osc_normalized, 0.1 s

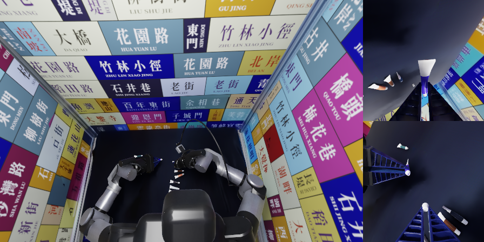R 414 35 129, 26 64 -72, 57 -70 -42, 9. L 443 141 101, 45 -53 -71, 86 7 50, 12. Camera 45 -12 1314, 49 -1 -87, -3 -100 -1

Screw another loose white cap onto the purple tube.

[0.025, 0.064, -0.013, 0.084, -0.075, 0.019, 0.95, -0.007, -0.067, 0.017, -0.067, -0.080, -0.025, 0.84]
